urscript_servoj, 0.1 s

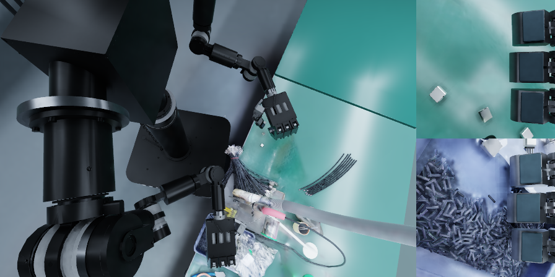R joints 103 -85 -111 -51 109 -108 -70, 355 -446 14, -5 8 -100, 41 91 5, 27, tips -111 -67 130, -98 -99 127, -75 -117 127, -52 -136 120. L joints -85 -93 -109 80 -81 -57 -67, 463 57 68, 0 12 -99, 92 -38 -5, 23, tips -112 69 128, -96 96 125, -73 116 125, -50 133 117. Torso joints 42. Base. Camera 254 -321 920, -6 31 -95, 98 19 0
servoj([1.7909, -1.4886, -1.9374, -0.8947, 1.9027, -1.8893, -1.2264]) # right
rq_move(195) # right
set_thumb([-0.111, -0.067, 0.130]) # right
set_index([-0.098, -0.099, 0.127]) # right
set_middle([-0.075, -0.117, 0.127]) # right
set_ring([-0.052, -0.136, 0.120]) # right
servoj([-1.4806, -1.6265, -1.9036, 1.4028, -1.4079, -0.9938, -1.1617]) # left
rq_move(203) # left
set_thumb([-0.112, 0.069, 0.128]) # left
set_index([-0.096, 0.096, 0.125]) # left
set_middle([-0.073, 0.116, 0.125]) # left
set_ring([-0.050, 0.133, 0.117]) # left
set_torso([0.042])
set_base([0.000, 0.000, 0.0000])

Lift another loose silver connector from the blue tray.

servoj([1.7944, -1.4909, -1.9378, -0.8786, 1.9057, -1.8865, -1.2161]) # right
rq_move(196) # right
set_middle([-0.075, -0.117, 0.128]) # right
set_ring([-0.053, -0.136, 0.120]) # right
rq_move(205) # left
set_index([-0.095, 0.096, 0.125]) # left
set_base([0.000, 0.000, -0.0004])
